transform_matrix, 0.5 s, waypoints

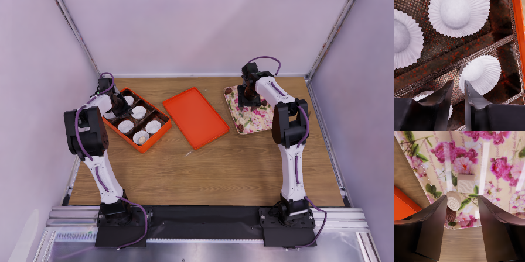R 489 -200 64, 35 0 -94, 1 -100 0, 45. L 471 359 55, 54 -4 -84, 43 -85 32, 17. Camera -192 11 952, 53 2 -85, 1 -100 -2
right matrix: 0.938 0.013 0.347 0.489 0.013 -1.000 0.001 -0.200 0.347 0.003 -0.938 0.064; gripper: 0.045
left matrix: 0.725 0.427 0.541 0.471 0.531 -0.847 -0.042 0.359 0.440 0.317 -0.840 0.055; gripper: 0.017

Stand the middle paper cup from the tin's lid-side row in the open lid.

left matrix: 0.740 0.396 0.543 0.473 0.507 -0.859 -0.065 0.357 0.441 0.323 -0.837 0.040
